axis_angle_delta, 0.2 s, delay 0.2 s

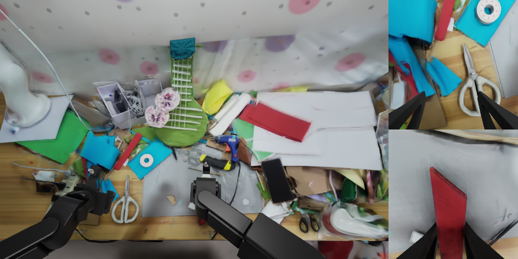R 497 -137 17, -4 -5 -100, -6 -100 5, 32. L 502 210 98, 39 -10 -91, -24 -97 0, 69. Camera 384 -88 836, 43 -1 -90, 0 -100 1

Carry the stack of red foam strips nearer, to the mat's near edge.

right position: 1.0 -0.4 1.1; rotation: -0.30 -0.90 -0.30 1.7; gripper: 2.6
left position: -0.3 0.8 0.3; rotation: 0.35 -0.94 0.04 0.3; gripper: 7.0
